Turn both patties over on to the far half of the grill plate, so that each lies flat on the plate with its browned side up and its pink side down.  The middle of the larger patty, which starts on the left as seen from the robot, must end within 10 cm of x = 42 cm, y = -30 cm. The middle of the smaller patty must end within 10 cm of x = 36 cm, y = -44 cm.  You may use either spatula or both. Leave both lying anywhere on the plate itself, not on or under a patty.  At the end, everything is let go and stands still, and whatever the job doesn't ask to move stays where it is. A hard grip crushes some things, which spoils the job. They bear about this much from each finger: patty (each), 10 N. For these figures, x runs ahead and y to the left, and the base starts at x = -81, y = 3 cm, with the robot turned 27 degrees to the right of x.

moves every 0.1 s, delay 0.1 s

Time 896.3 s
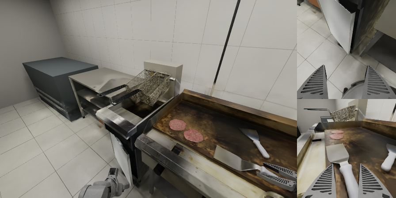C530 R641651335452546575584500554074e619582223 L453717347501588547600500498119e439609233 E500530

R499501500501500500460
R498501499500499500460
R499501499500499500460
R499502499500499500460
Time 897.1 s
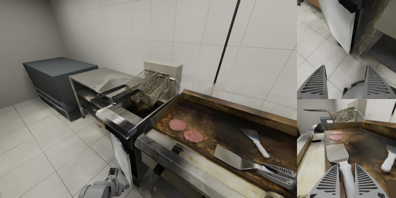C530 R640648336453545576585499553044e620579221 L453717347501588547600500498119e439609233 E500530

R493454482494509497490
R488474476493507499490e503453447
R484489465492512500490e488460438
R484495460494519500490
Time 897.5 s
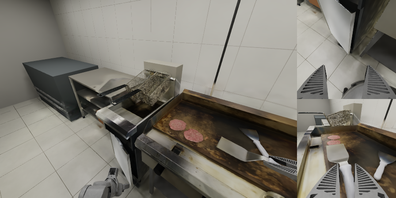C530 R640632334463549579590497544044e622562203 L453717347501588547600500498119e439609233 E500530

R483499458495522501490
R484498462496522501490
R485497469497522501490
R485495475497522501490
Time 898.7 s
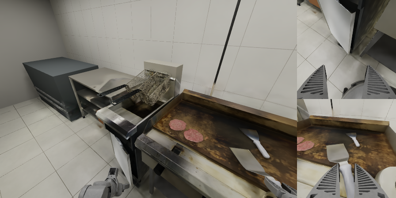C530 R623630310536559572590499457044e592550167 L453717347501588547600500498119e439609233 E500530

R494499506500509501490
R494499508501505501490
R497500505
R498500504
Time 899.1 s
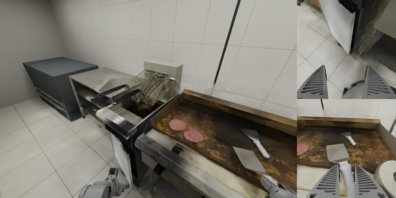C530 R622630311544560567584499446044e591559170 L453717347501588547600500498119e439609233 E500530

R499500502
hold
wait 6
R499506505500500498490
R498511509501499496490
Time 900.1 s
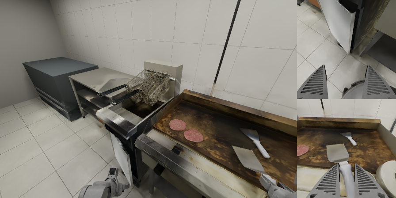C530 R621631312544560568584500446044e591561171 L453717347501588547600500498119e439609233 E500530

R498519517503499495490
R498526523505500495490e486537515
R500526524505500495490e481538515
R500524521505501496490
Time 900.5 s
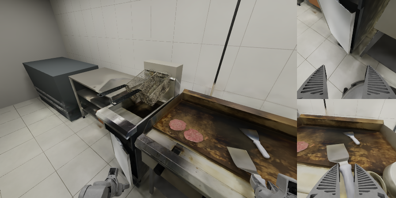C530 R619640318546555570585495448044e589570175 L453717347501588547600500498119e439609233 E500530

R501520514504501497490
R501516511503500497490
R501509507503500498490e485512504
R500506505e484509501
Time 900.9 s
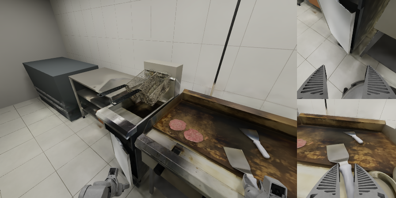C530 R619649323548550572585493447044e585578179 L453717347501588547600500498119e439609233 E500530

R500504501501501501515
R499503499500501501516
R498503499499500500515
R498503499499500500505
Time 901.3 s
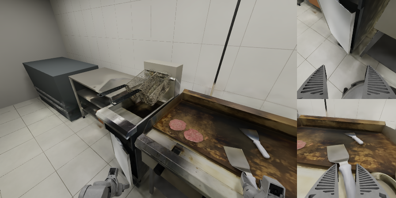C530 R620649324549549572584494447055e581580180 L453717347501588547600500498119e439609233 E500530

R499502499
hold
hold
R499500500500494501500
R498500500500487502500
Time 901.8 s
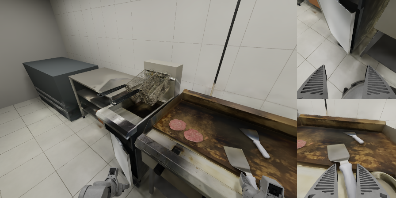C530 R619650324548549573585494448058e582579179 L453717347501588547600500498119e439609233 E500530

R498500499500482503500
R497502498500480504500
R498502498500485503500
R499502497500489501500
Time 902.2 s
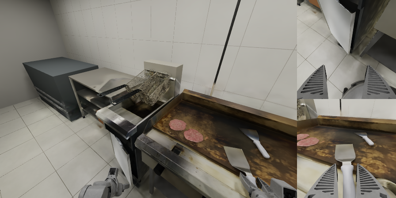C530 R618650325527550582595499469058e591570176 L453717347501588547600500498119e439609233 E500530

R499500499500494500500
hold
hold
R500498501
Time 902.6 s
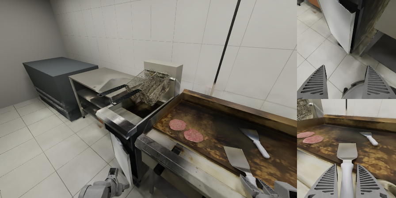C530 R618650324521551583597499476058e594567176 L453717347501588547600500498119e439609233 E500530

R500498501
R500498501
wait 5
R501498501500501501493
R502497502499501501493
R502499500499501500460
R501502498499501499460
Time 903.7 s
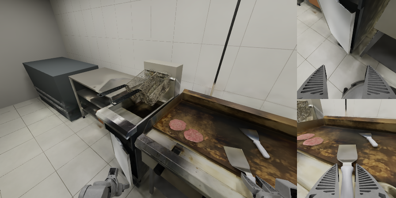C530 R618648325521551584597500476044e594567176 L453717347501588547600500498119e439609233 E500530

R501503498499500500463
R500503498499500500463
R501504498499500500463
R501494498498501500490
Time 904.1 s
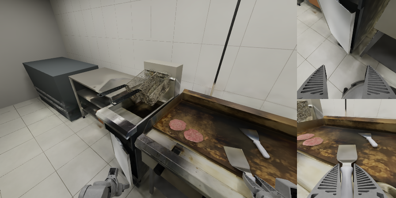C530 R618648325521551584597500475038e595567176 L453717347501588547600500498119e439609233 E500530

R501485498497501500490
R502466496496504501490
R503453492494507501490
R505463487495512501490
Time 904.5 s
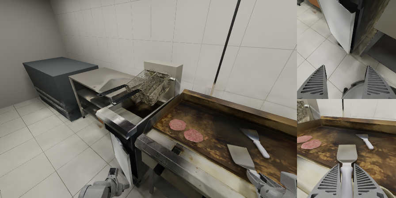C530 R620638324525555580596500470038e596564175 L453717347501588547600500498119e439609233 E500530

R507480483496516501490
R509491487498515502490
R507494493499512501490
R505497496499508501490
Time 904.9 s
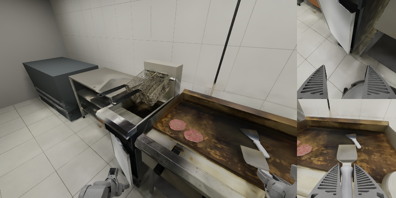C530 R624631318539559571588499452038e594564174 L453717347501588547600500498119e439609233 E500530

R502497499500505501490
R501498500
Re495505500
Re495504500
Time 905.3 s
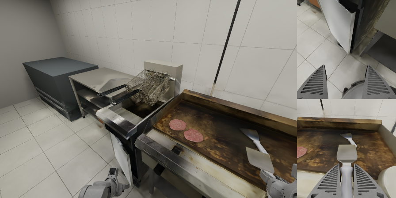C530 R625630317543560567584499446038e592567175 L453717347501588547600500498119e439609233 E500530

hold
hold
hold
hold
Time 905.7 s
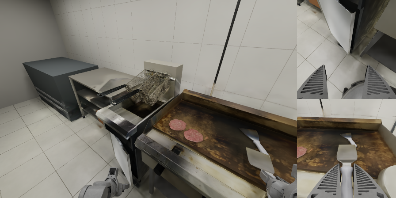C530 R625630317543560567584500446038e591568175 L453717347501588547600500498119e439609233 E500530

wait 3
B504504500
B506509501
B508513502
B509517502
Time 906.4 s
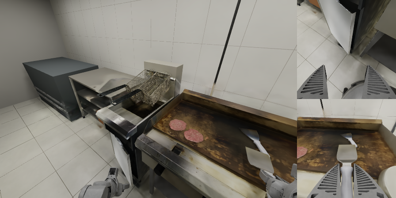C530 R625630317543560567584500446038e591568175 L453717347501588547600500498119e439609233 E500530

B509519502
B508520502
B508521502
B507521502
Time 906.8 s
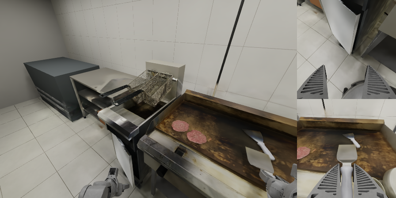C530 R625630317543560568584500446038e591568175 L453717347501588547600500498119e439609233 E500530

B507521502
B507521503
B507521503
B507521503
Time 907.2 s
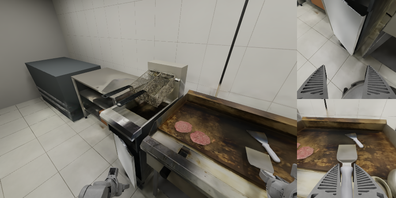C530 R625630317543560568584500446038e591568175 L453717347501588547600500498119e439609233 E500530

B507521502
B507521502
B507522502
B507522503
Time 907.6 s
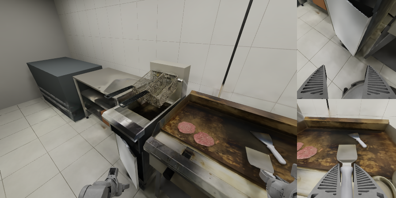C530 R625630317543560568584500446038e591568175 L453717347501588547600500498119e439609233 E500530

B507522503
B507522502
B507521502
B507521502
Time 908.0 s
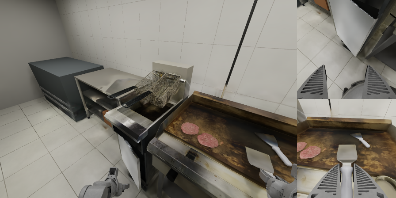C530 R625630317543560568584500446038e591568175 L453717347501588547600500498119e439609233 E500530

B507521503
B507521503
B507521502
B507521502
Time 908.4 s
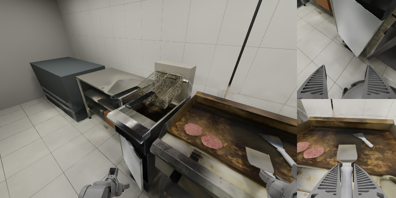C530 R625630317543560568584500446038e591568175 L453717347501588547600500498119e439609233 E500530

B507521502
B507522503
B507522503
B507522503
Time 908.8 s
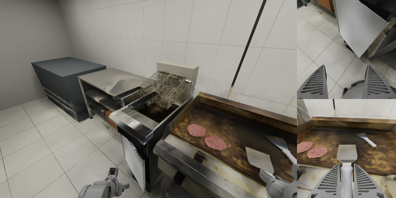C530 R625630317543560568584500446038e591568175 L453717347501588547600500498119e439609233 E500530

B508522502
B508521502
B508521502
B507521503
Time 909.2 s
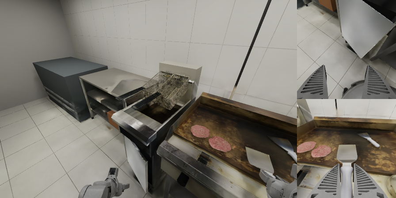C530 R625630317543560568584500446038e591568175 L453717347501588547600500498119e439609233 E500530

B507521503
B507521503
B507521502
B507521502
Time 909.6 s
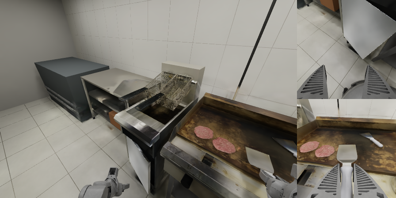C530 R625630317543560568584500446038e591568175 L453717347501588547600500498119e439609233 E500530

B507522502
B507522502
B507522503
B507522503
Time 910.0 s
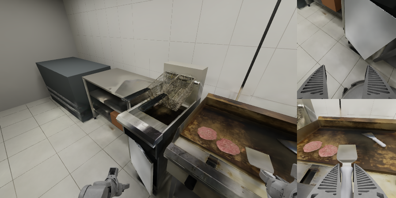C530 R625630317543560568584500446038e591568175 L453717347501588547600500498119e439609233 E500530

B507521503
B507521502
B507521502
B507521502
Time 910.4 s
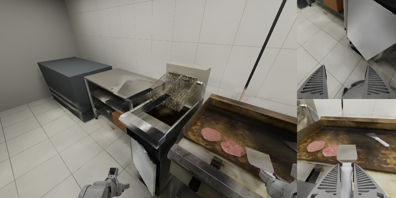C530 R625630317543560568584500446038e591568175 L453717347501588547600500498119e439609233 E500530

B507521502
B507521503
B507522503
B508522503
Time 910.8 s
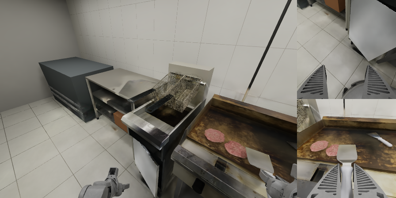C530 R625630317543560568584500446038e591568175 L453717347501588547600500498119e439609233 E500530

B508522502
B508522502
B507521502
B507521503
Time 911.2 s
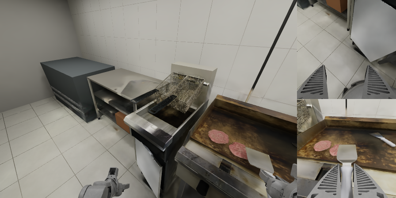C530 R625630317543560568584500446038e591568175 L453717347501588547600500498119e439609233 E500530

B507521503
B507521503
B507521502
B507522502
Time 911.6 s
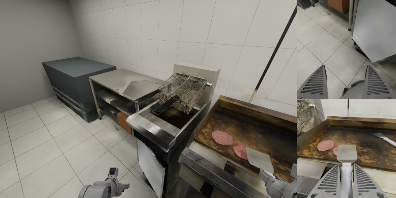C530 R625630317543560568584500446038e591568175 L453717347501588547600500498119e439609233 E500530

B507522502
B507522502
B507522503
B507521503
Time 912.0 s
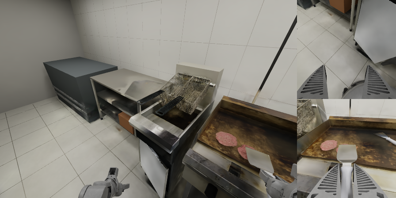C530 R625630317543560568584500446038e591568175 L453717347501588547600500498119e439609233 E500530

B508521503
B508521502
B508521502
B507521502
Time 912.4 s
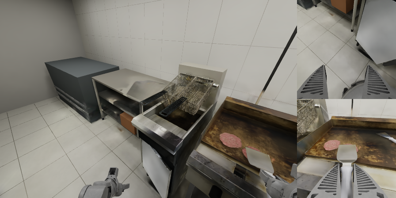C530 R625630317543560568584500446038e591568175 L453717347501588547600500498119e439609233 E500530

B507521502
B507522503
B507522503
B507522503
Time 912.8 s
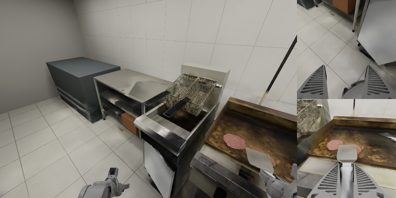C530 R625630317543560568584500446038e591568175 L453717347501588547600500498119e439609233 E500530

B507522502
B507521502
B507521502
B507521502
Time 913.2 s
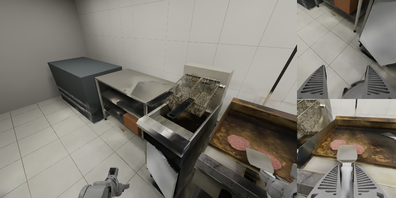C530 R625630317543560568584500446038e591568175 L453717347501588547600500498119e439609233 E500530

B508521503
B508521503
B508521502
B507522502
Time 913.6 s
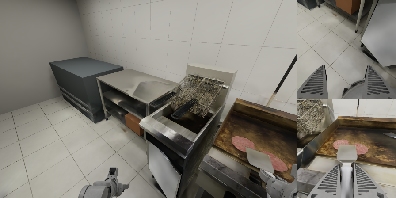C530 R625630317543560568584500446038e591568175 L453717347501588547600500498119e439609233 E500530

B507522502
B507522503
B507522503
B507521503
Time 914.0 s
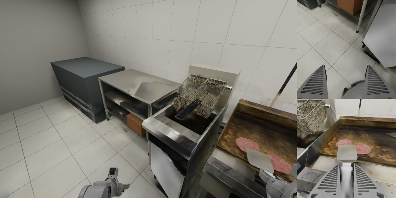C530 R625630317543560568584500446038e591568175 L453717347501588547600500498119e439609233 E500530

B506517502
B504512501
B502508501
hold
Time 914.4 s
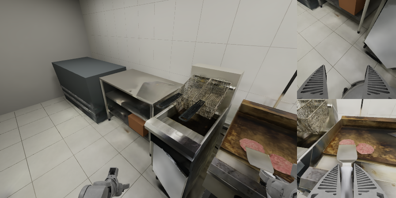C530 R625630317543560568584500446038e591568175 L453717347501588547600500498119e439609232 E500530

hold
hold
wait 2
R500507499500501501490
R499514498500502502490
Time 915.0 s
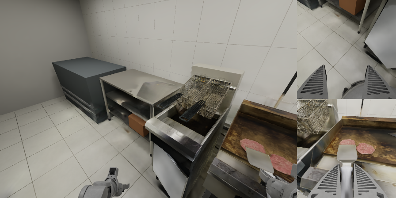C530 R625631317543560567584500446038e591569175 L453717347501588547600500498119e439609233 E500530

R500520499500503502490
R500522500
R502519502e487514503
R504516504e487514504
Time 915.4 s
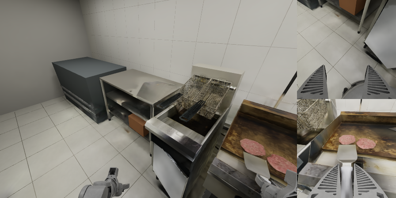C530 R624639317543561566583501445038e589571176 L453717347501588547600500498119e439609233 E500530

R504513504
R504511504
R506506508
R508503512
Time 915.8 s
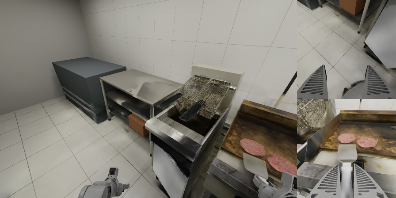C530 R625643318544561566583501444038e586576178 L453717347501588547600500498119e439609233 E500530

R510501517e502520517
R513500521e502524522
R515499528501503500490
R516498533501504499490
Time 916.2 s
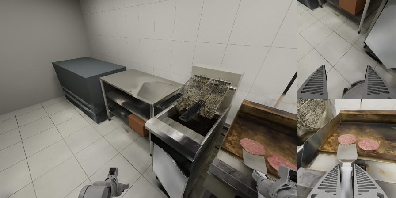C530 R630644325544561566583501444038e588583185 L453717347501588547600500498119e439609233 E500530

R517494538502503499490
R518492540502503499490
R525491542503504498490e500530548
R530490544503505498490e497529552
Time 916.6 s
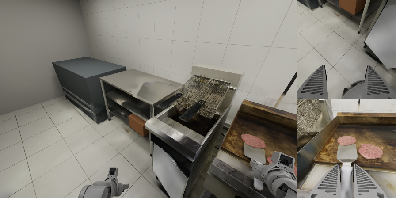C530 R637643339548559564580501439038e591593200 L453717347501588547600500498119e439609233 E500530

R533492543503505499490
R535493542502504499490
R536494542501503499490
R537494542501503500490e506510553
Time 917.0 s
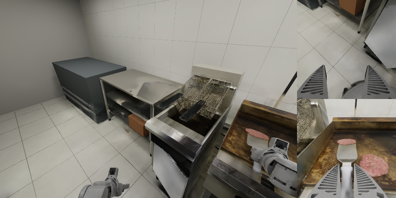C530 R650641354554557563576501435038e592601219 L453717347501588547600500498119e439609233 E500530

R538495542501503500490e503507554
R540495540501504500490
R541495540501504500490
R541494540501503499490
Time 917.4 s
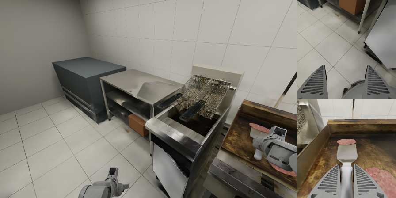C530 R665641369556557560573501431038e595603238 L453717347501588547600500498119e439609233 E500530

R540494535501503499490
R539494530502502499490
R533484524
R527473520502500498490
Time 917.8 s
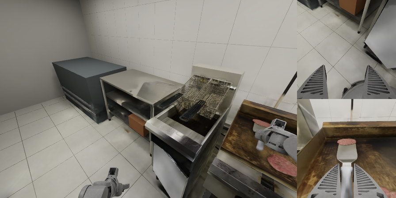C530 R679641381558556559571501430038e600599254 L453717347501588547600500498119e439609233 E500530

R522467520
R522468520501499499490
R522469521501498500490
R523472521
